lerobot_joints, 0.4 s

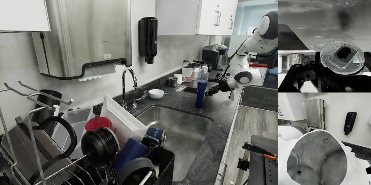R joints -62 59 -1 -82 89 130 -133, 615 485 49, 0 85 -53, -100 0 1, 79. Camera -572 251 447, 77 54 -33, 57 -82 -1
{"j1.pos": -61.5, "j2.pos": 58.7, "j3.pos": -1.5, "j4.pos": -82.0, "j5.pos": 88.6, "j6.pos": 129.7, "j7.pos": -132.5, "grip.pos": 89}

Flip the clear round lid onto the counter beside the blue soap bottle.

{"j1.pos": -62.3, "j2.pos": 62.6, "j3.pos": -1.0, "j4.pos": -77.9, "j5.pos": 89.3, "j6.pos": 128.9, "j7.pos": -133.6, "grip.pos": 43}
